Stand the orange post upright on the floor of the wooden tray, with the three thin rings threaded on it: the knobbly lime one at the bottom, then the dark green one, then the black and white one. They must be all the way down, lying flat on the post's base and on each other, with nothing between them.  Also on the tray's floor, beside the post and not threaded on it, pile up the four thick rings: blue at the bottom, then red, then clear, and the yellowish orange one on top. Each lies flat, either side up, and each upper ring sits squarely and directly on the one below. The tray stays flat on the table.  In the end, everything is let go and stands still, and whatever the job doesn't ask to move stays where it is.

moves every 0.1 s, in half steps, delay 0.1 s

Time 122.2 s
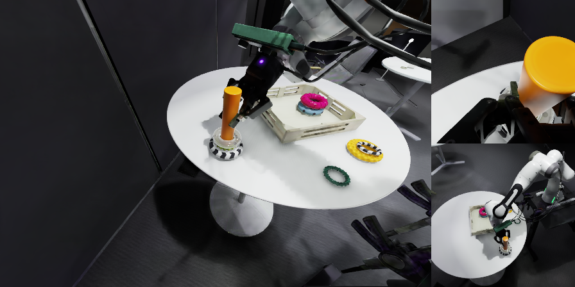C546 R506561327442571460444500583040e599446272

R502500499500498500460
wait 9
R505480497
R508460494
R535436509
R561412521
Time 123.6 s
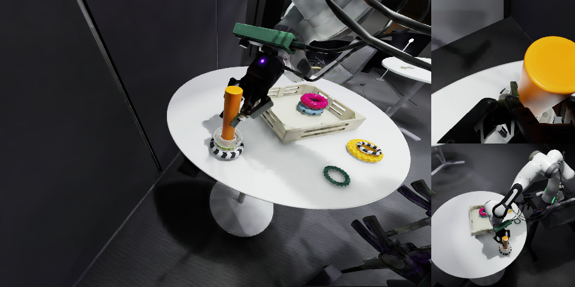C546 R507560327442570460443500582040e600446271

R582410531
R594418533
R599432530
R575452515
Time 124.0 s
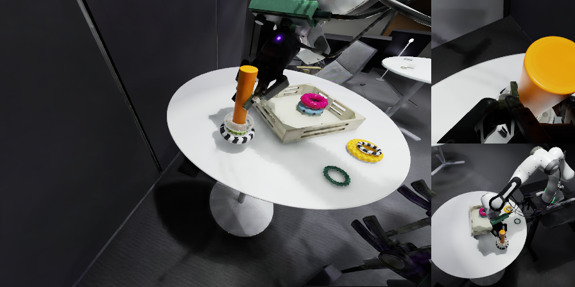C546 R516551334442571460443499582040e604441271

R572460511
R573464514
R582462521
R566464516
